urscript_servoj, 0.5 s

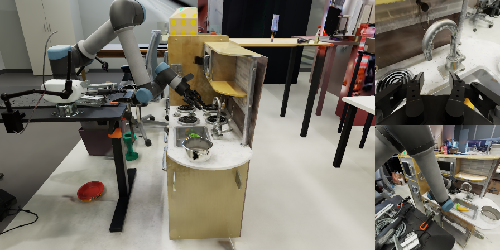R joints -197 -32 105 -215 -95 6, 732 -111 199, 72 -32 -61, -42 -91 -3, 45. Camera 637 -1316 612, 2 92 -40, 100 -2 0
servoj([-3.4440, -0.5603, 1.8328, -3.7499, -1.6593, 0.1047])
rq_move(120)

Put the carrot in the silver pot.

servoj([-3.5150, -0.6245, 1.8234, -3.1197, -1.7325, 0.4441])
rq_move(96)
